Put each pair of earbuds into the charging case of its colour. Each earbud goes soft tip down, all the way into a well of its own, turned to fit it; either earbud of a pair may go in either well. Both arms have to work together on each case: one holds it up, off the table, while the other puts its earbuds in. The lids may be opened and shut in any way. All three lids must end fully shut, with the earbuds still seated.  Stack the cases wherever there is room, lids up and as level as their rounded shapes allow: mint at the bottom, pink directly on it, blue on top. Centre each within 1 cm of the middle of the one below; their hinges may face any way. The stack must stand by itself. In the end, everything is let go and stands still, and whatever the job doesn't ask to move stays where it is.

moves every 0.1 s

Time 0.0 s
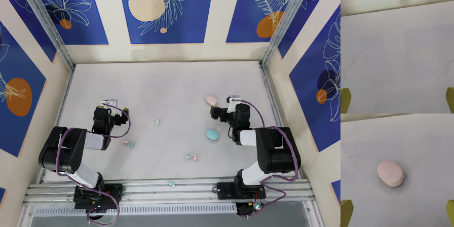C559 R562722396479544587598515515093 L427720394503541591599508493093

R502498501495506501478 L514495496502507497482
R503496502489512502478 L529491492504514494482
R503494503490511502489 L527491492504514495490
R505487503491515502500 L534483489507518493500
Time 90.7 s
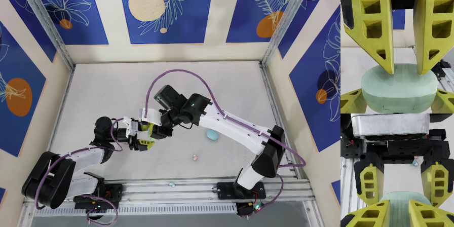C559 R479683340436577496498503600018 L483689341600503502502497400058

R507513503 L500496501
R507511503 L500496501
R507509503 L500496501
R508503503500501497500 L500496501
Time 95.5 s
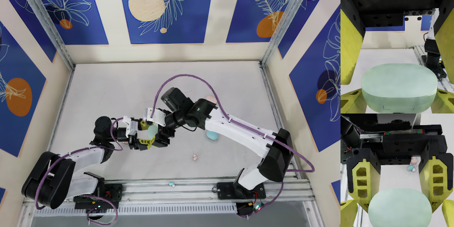C559 R479685341429571498499503600084 L483688341600503502502499400058

R499503500
R500502500
hold
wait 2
R500500500500500500494
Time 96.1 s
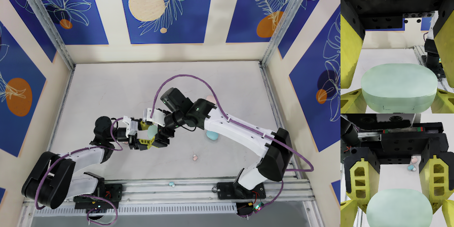C559 R479686341430571497499503600083 L483688341600503502502499400058

R500500500500500500494
R500500500500500500487
R500500500500500500487
R500500500500500500487
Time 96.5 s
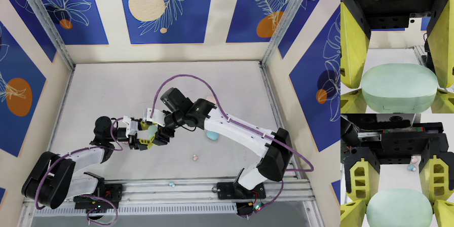C559 R479686341430571497499503600066 L483688341600503502502499400058

R500500500500500500487
R500500500500500500487
R500500500500501500487
R500500500500501500494
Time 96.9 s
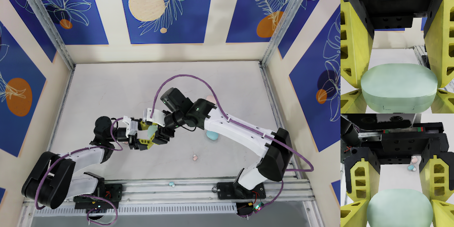C559 R479686341430571497499503600060 L483688342600503502502499400058

R500500500500501500494
R500500501500501500494
R500500501500501500504
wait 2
L500500500500500500519
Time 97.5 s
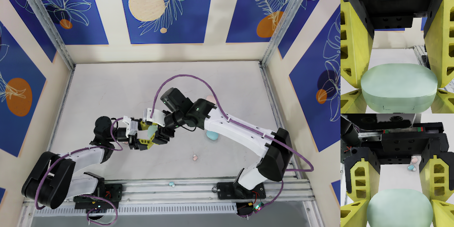C559 R479686341430571497499503600060 L483688342600503502502499400059

L500500500500500500519
L500500500500500500517
hold
hold
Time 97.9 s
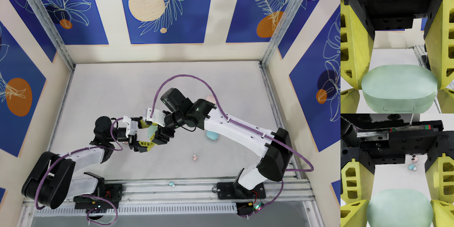C559 R479686341430571497501505600060 L483688341600503502502499400076

hold
L498500500
R501498501 L497500500
R502495501 L490500500
R504492501 L483501500
R508492508501501500500 L474502499
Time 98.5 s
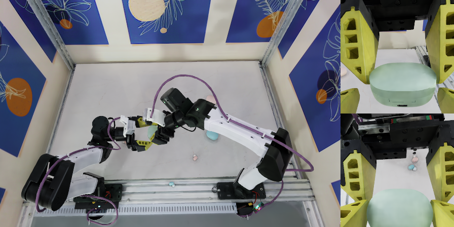C559 R479686341430571497501505600060 L479687343600502504504501400076

R512492515501502500500 L469503496
R516498527501505500500 L478503494498503500500
R517504532501505500500 L489503493497505500500
R515508532501505501500 L498503492498505500500
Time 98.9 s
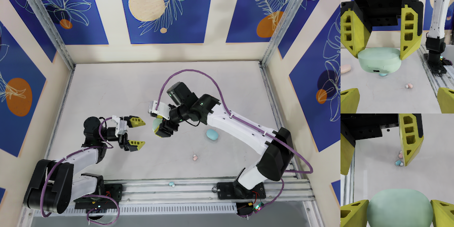C559 R484686351430571504509503600060 L473687342600502504504501400076

R512516531501503502500 L499502495499503500500
R510522530501502503500 L499503498
R510525531501501504500 L499503499
R505517523501499505500 L499502499
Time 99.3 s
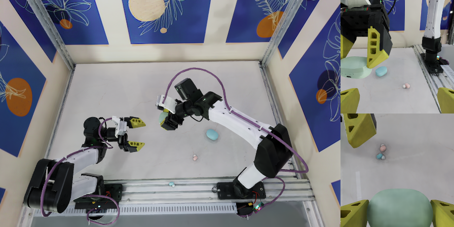C559 R490694362431571510517503598060 L473687341600502502502500400076

R501515523503499506500 L499502500
R499516525503498507500
R499522530503499508500
R499518524502498506500
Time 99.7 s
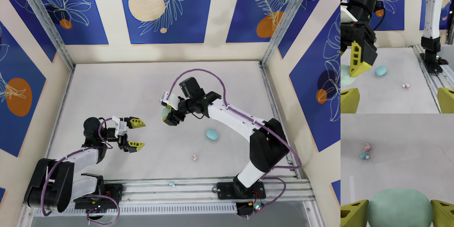C559 R492701371429569514521501598060 L473688341600502502502500400076

R497519522502498506500
R495518524503498506500
R495523528503499506500
R497521523502499504500
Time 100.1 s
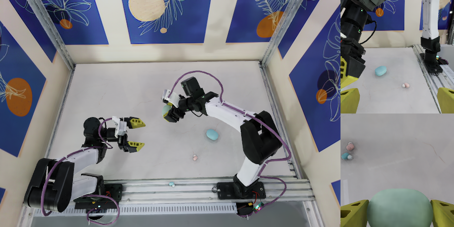C559 R492708380427566518524500597060 L473688341600502502502500400076

R497522522501500503500
R497522523501500503500
R498527527501501502500
R499521522
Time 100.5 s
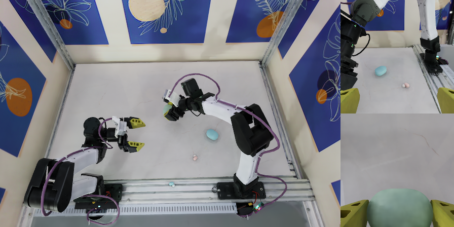C559 R492718387428567519527502596060 L473688341600502502502500400076

R499520523501501502500
R498516525503501502500
R498518528503501502500
R498515525503501502500
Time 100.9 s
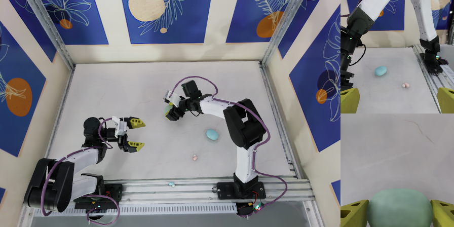C559 R493727392430568520530503595060 L473688341600502502502500400076

R498511520503501502500
R497507516504500502500
R496506515503500502500
R498507513503500501500
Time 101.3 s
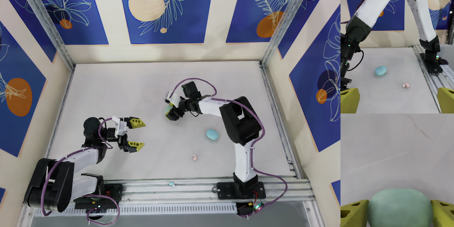C559 R493732395430568522531502595060 L473688341600502502502500400076

R499507512
R499504511
R498504510
R498505508
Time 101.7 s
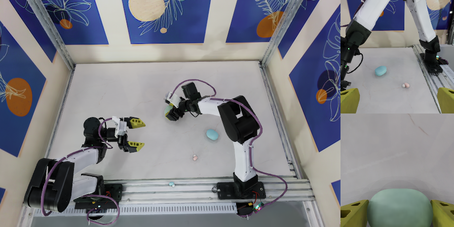C559 R493734396429567522532502595060 L473688341600502502502500400076

R499507508
R499506507
R500505506
R500503505
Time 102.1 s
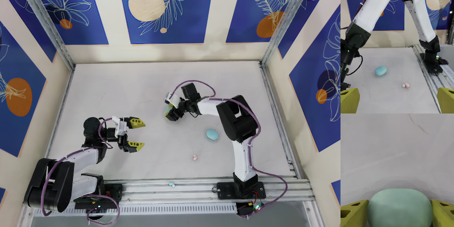C559 R493735397429567523532501595060 L473688341600502502502500400076

R500502505
R500502504
R500502504
R500502503
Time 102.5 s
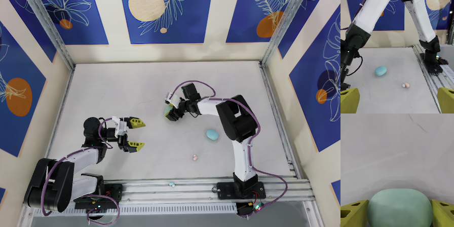C559 R493736397429567523532501595060 L473688341600502502502500400076

R500499503
R499499502
hold
hold
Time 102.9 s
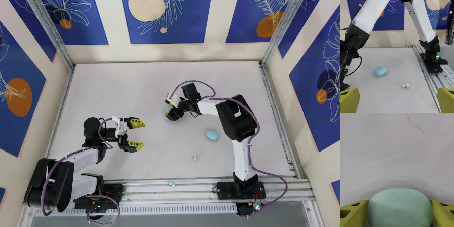C559 R493736398429567523531500595060 L473688341600502502502500400076

hold
hold
R500499500499500501527
R500499500499500501527
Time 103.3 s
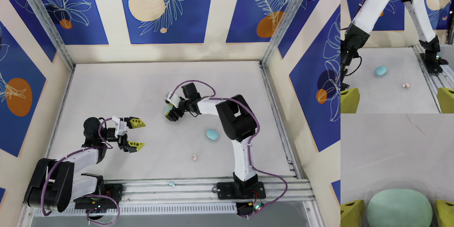C559 R493736398429567524531500595077 L473688341600502502502500400076

R500500499499500500517
hold
R499501498
R499501498
R499501498
R500501497
R502499496
R504496496
R510487494
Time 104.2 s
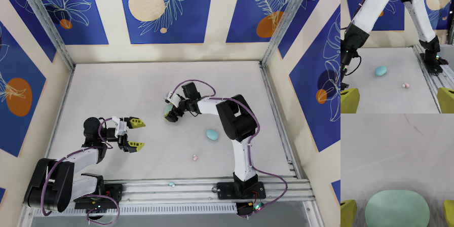C559 R493736399429567523532500595086 L473688341600502502502500400076

R515478492
R521466488500500502494
R523453483502499504494
R523448473502498509491
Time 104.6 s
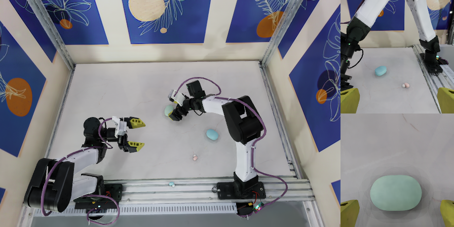C559 R499730397429566524533502594079 L473688341600502502502500400076

R521452466502497511495
R518462462500497512500
R517467461500497514500
R516466461501497516500
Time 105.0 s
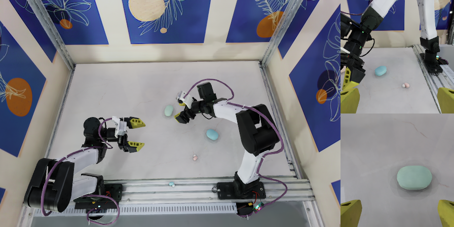C559 R506721386422559521531507595076 L473688341600502502502500400076

R517463461502498518500
R511466472503498515500
R510466471504498516500
R512468468504498516500
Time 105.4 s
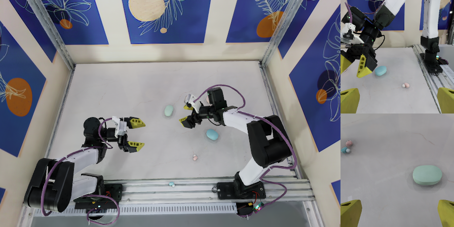C559 R511714377415549521529511595076 L473688341600502502502500400076

R517469460503498518500
R512471469504498515500
R511470470505497516500 L501500502
R513471466505497516500 L503500503
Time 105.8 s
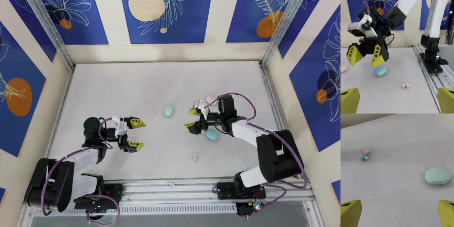C559 R516709368409536521527513595076 L473688341600502502502499400076

R518472459505497517500 L504499504
R513474467505497514500 L504497503
R511473467507496514500 L510496510501498501495
R513474464508495514500 L517495517502496501495
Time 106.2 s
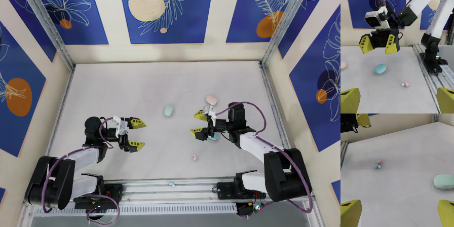C559 R521702359405523521525513596076 L474689342600503502502497400073

R517474457508495515500 L523495524502495501500
R512476465507496513500 L519495523503494501500
R511476465509494511500 L523496527503492502500
R512477463510494510500 L529496531503491503500
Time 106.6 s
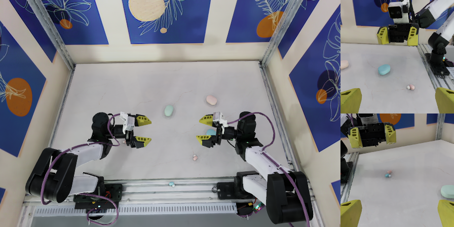C559 R526696350403509520521508597076 L480690347600505505505494400071

R515476458511494510500 L536497536503490504500
R510482464509494507500 L527497531503490503500
R504490476505495504500 L527500531502489504500
R500496486502497502500 L530501532502488505500
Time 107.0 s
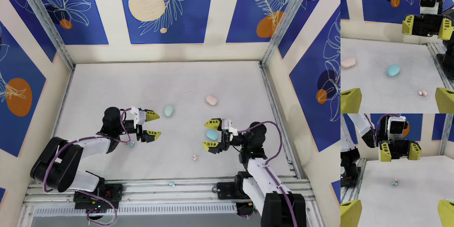C559 R529689342401500516516500599076 L489692355599510512512492401071

R500501492 L537502535502488506500
R500503494 L529499529503490505500
R501504495 L528501531502488505500
R501505496 L529503532502488507500
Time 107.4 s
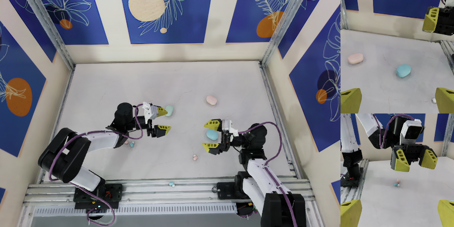C559 R529689341401500515515500599076 L498695363597517520522490403071

R501504497 L536504535501488508500
L529501528502490506500
L528502529502489507500
L529505530502488508500
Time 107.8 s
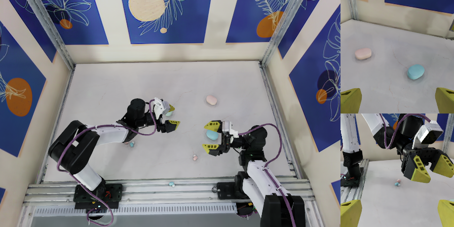C559 R529690340401500516516500599076 L506699370593526528531489406071

L535506534502487509500
L528503527503490507500
L527504528502489507500
L528504530502488508500
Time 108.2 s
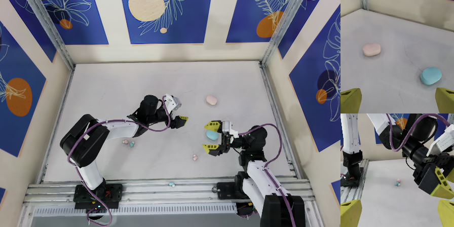C559 R529690340401500516516500599076 L515704378587535536541490409071

L535505534502488508500
L529502526502490506500
L527504526501489506500
L528506528501488506500
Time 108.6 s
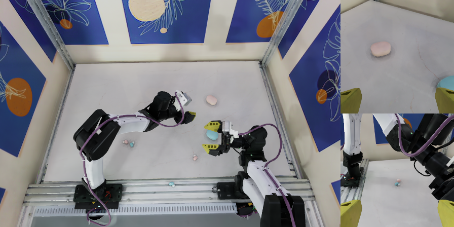C559 R529690340401500516516500599076 L523708387580542543550494414071

L534507533501487506500
L528504525501490504500
L526506525500489504500
L527507527500488504500
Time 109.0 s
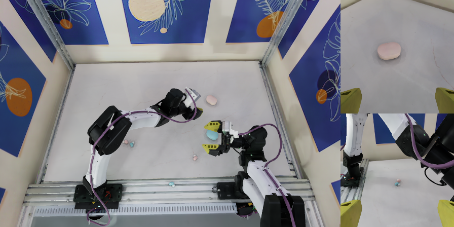C559 R529690340401500516516500599076 L530713395572549550558496419071

L534509531501487503500
L528507522501490502500
L526511520500489502500
L525512522500489501500
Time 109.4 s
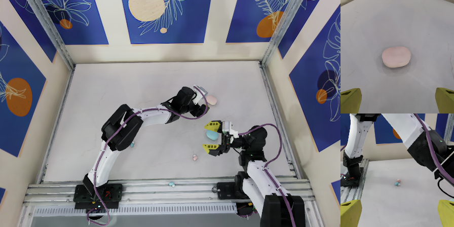C559 R529690340401500516516500599076 L538718402565553555566498425071

L529511525502489500500
L525510520502490500500
L521510514502492500500
L517507511502493499500
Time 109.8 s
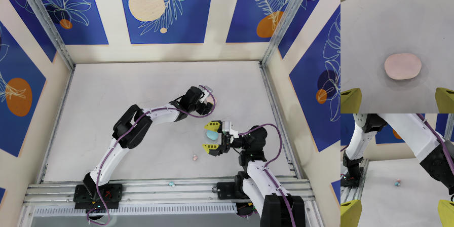C559 R529690340401500516516500599076 L543724409559554560572500430071

L516504509502495498500
L515502508502496498500
L515500506503497498500
L515499506503497498500
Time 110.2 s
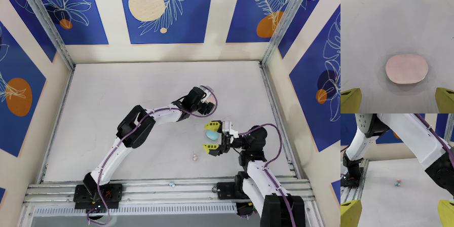C559 R529690340401500516516500599076 L544728411556555561574500432071

L515499505503497497500
L516499504503497497500
L516499503503497497500
L515497502503498497500
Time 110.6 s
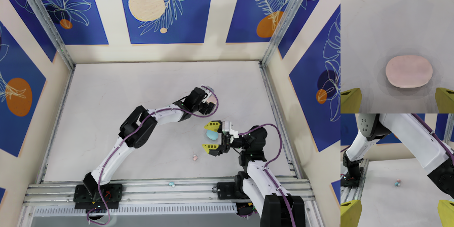C559 R529690340401500516516500599076 L545730413555556562575500434071

L513494501503498497500
L512492501503499497500
L512491501503499497500
L512491501503499497500
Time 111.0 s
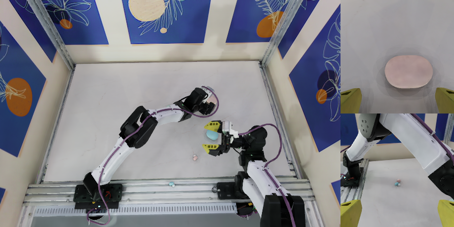C559 R529690340401500516516500599076 L546730413555556563575500434071

L512492501503499497500
L510494499503499498500
L507496499
L504497500
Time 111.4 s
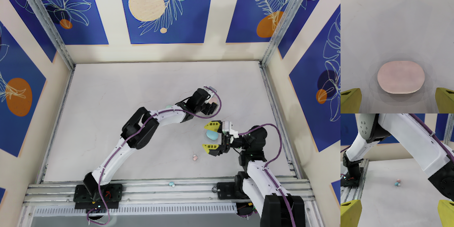C559 R529690340401500516516500599076 L548729412555554564575501434071

L501497503
L500496504
L500496504
L500496503
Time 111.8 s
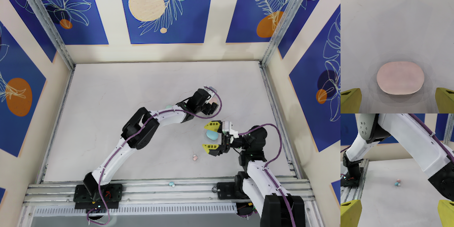C559 R529690340401500516516500599076 L549729412555554564576501435071

L500497503
L500497502
L500498501
hold
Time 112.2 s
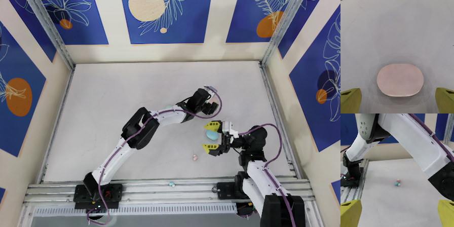C559 R529690340401500516516500599076 L549729412555553565576501435071

hold
hold
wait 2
L503505503
L506509506
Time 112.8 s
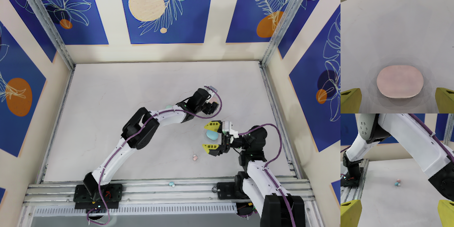C559 R529690340401500516516500599076 L550728413556552565576501435071

L509511508
L506510505
L504509503498500501500
L503508502
